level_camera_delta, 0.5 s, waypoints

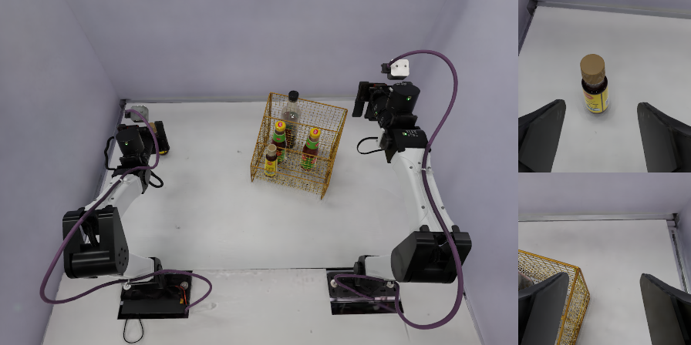R 316 625 609, 2 28 96, 100 -1 -2, 68. L -352 775 603, -11 28 95, 99 0 11, 67. Camera 950, 0 86 51, 100 0 0

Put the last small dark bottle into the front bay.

R500500500500500500499 L488511504499499500501
